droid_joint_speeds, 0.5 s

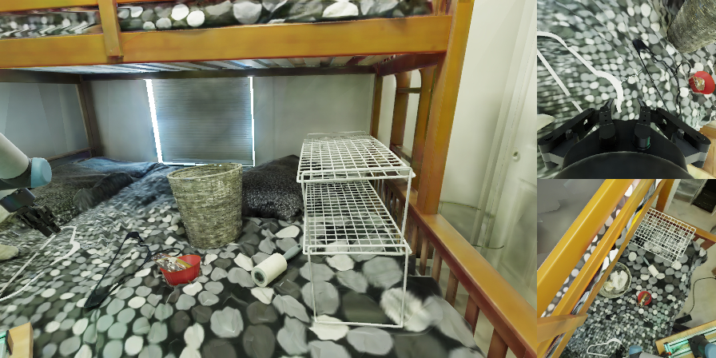R joints -109 -59 100 -134 -116 35, 178 600 122, 43 -10 -90, 50 -80 32, 45. Camera 244 -464 541, 58 76 -31, 79 -61 -2

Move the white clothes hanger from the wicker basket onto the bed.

[0.00, -0.02, -0.01, 0.03, 0.00, 0.00, 0.47]
